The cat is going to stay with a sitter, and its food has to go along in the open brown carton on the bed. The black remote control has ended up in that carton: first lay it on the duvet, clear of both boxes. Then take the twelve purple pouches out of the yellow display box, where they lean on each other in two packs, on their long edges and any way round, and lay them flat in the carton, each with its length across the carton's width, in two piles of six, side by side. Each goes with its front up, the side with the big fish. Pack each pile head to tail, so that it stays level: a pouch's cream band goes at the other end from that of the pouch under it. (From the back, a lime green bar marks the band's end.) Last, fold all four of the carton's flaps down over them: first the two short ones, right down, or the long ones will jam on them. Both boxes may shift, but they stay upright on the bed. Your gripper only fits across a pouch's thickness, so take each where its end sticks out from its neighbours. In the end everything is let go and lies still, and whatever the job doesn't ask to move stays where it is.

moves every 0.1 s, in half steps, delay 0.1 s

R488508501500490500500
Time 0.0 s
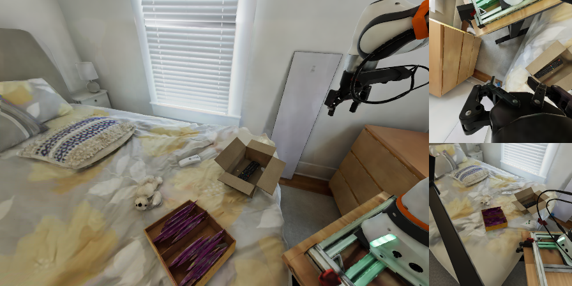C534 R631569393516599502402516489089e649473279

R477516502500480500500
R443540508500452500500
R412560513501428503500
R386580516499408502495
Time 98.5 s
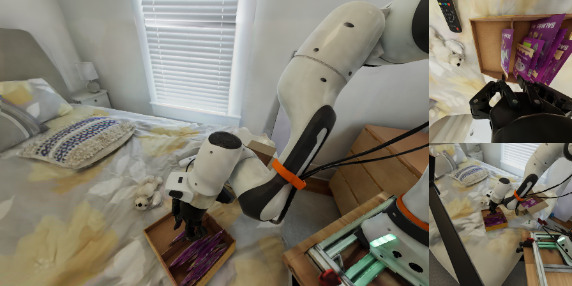C534 R478633306466594491567517428040e583500328

R492506498
R496504500
hold
hold
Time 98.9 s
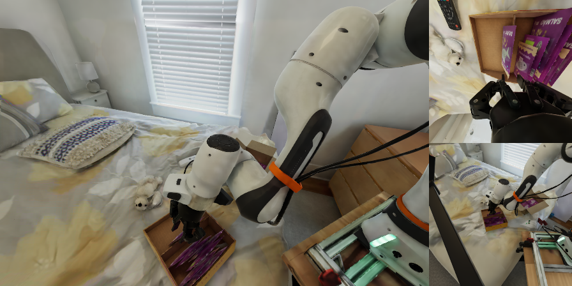C534 R476634306465593490567517428040e582501328

R502496501
R504498502
R504498500
R504498500
R504498500
R504498500
R504498500
R504498500
R504498500
R504498500
R504498500
R504498500
R504498500
R499510502501502498500
R495524502
R492538503
R488548503
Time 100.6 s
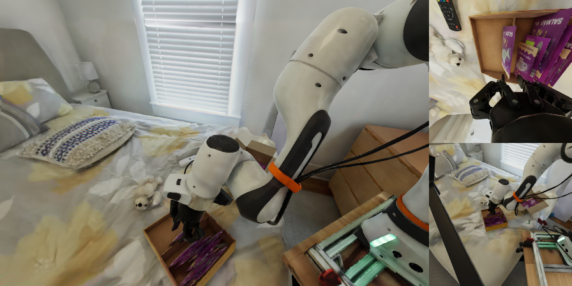C534 R476635306466594491566517427040e581502327

R479554501
R473558500
R470550501
R470542501
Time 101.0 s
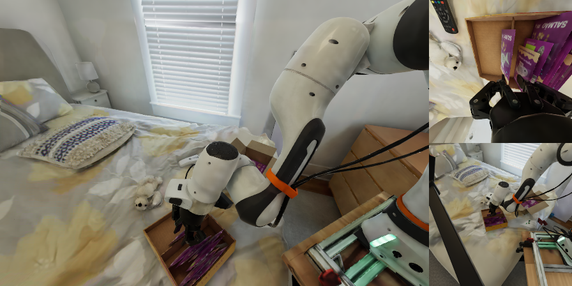C534 R477641307467594491567517427040e579504327

R465526508
R461514517
R460508523500500500480
R465508527500500500481
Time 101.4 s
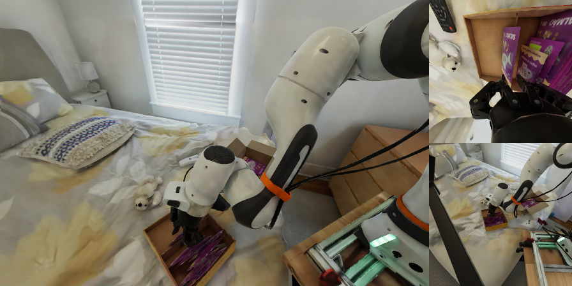C534 R475643308466594491566517427039e578507327

R473512523501500498463
R480514515499498497472
R486514506499496497482
R488516503499496497491
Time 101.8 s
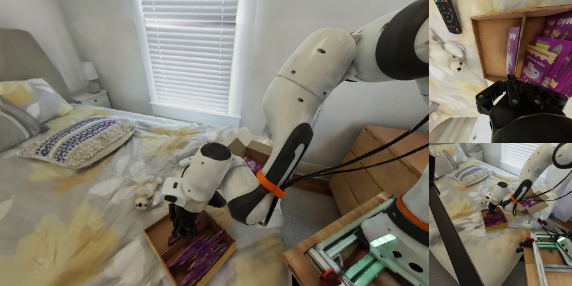C534 R472642310465593492565518426008e577508328

R488514503499496497494
R488514503499496497494
R488514503499496497494
R489514504
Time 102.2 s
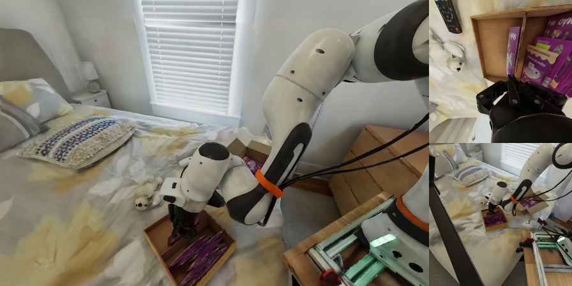C534 R472642311466594492566517427006e577508329

R492512503
R495512502
R496510500
R498494499
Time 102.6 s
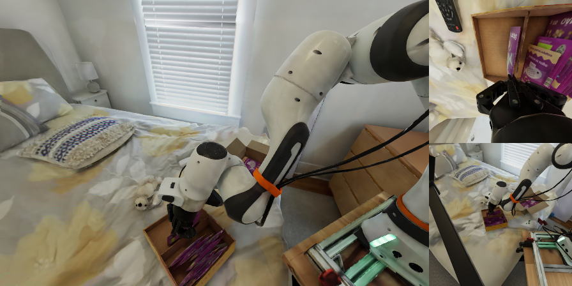C534 R471642311466594492566517427006e577509330

R501476498
R509426495
R515378492
R531332491
R554304490503502499494
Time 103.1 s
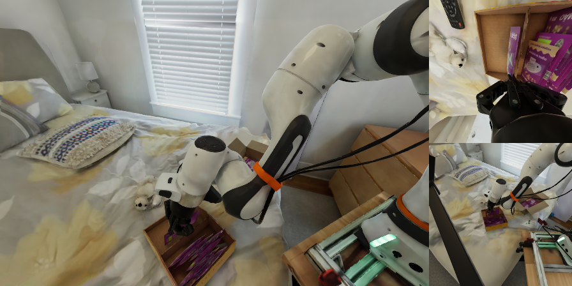C534 R468632310465593490566517427006e582504331

R586326515509514495494
R611360542513526491494
R637416593520546485494
R650454630524562483494
